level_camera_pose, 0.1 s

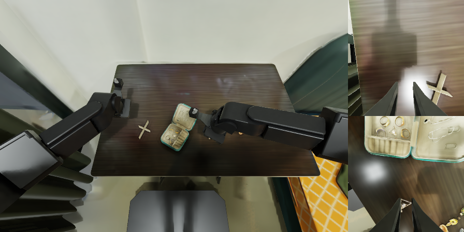R 126 538 232, -21 97 12, 42 -2 91, 16. L -208 549 337, 2 93 37, 100 0 -8, 21. Base. Camera 637, 0 87 50, 100 0 0
R531635308479597512542498591016 L448637334502593537600500492021 B500500500

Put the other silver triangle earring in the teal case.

R524634309477596513545498589011 L448637334502593537600500492022
